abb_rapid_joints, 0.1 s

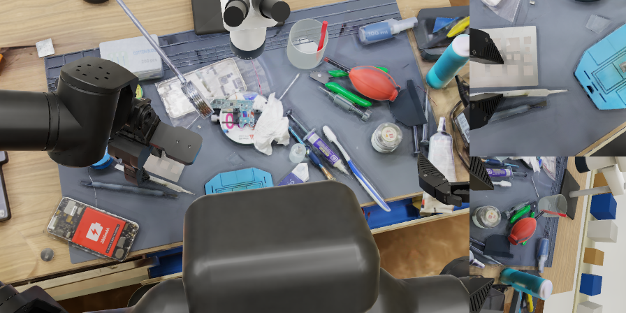R joints 68 -10 -48 -159 -33 35 28, 269 -340 153, 78 22 -58, 30 -95 3, 108. L joints 72 139 46 -126 25 42 -43, 327 156 14, 0 0 -100, -85 53 0, 40. Camera 24 32 1050, 28 -3 -96, -12 -99 0
T_ROB_R: MoveAbsJ [67.6,-9.9,-48.2,-159.2,-32.8,35.1,27.8], vmax, fine, tool0;
T_ROB_R: g_MoveTo 107.8;
T_ROB_L: MoveAbsJ [71.9,138.6,46.0,-126.3,25.0,41.9,-42.5], vmax, fine, tool0;
T_ROB_L: g_MoveTo 40.4;

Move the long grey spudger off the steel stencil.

T_ROB_L: MoveAbsJ [72.6,138.9,45.4,-124.7,23.9,40.6,-42.3], vmax, fine, tool0;
T_ROB_L: g_MoveTo 39.2;
